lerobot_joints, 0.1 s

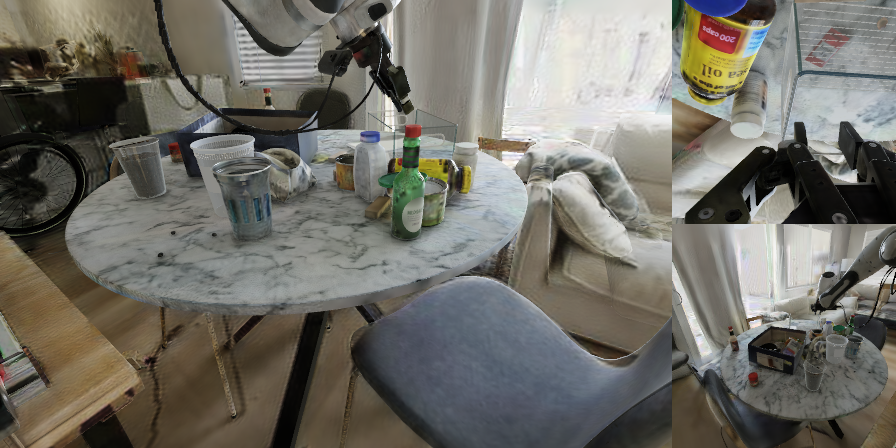R joints -25 41 3 -89 -32 159 43, 763 -316 169, 42 -34 -84, 64 77 0, 32. Camera 94 -646 275, 70 55 -46, 60 -80 -4
{"j1.pos": -24.8, "j2.pos": 40.7, "j3.pos": 3.1, "j4.pos": -88.9, "j5.pos": -31.6, "j6.pos": 159.2, "j7.pos": 43.3, "grip.pos": 36}

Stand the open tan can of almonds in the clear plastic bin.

{"j1.pos": -25.5, "j2.pos": 33.4, "j3.pos": 5.6, "j4.pos": -100.9, "j5.pos": -32.3, "j6.pos": 162.6, "j7.pos": 40.7, "grip.pos": 36}
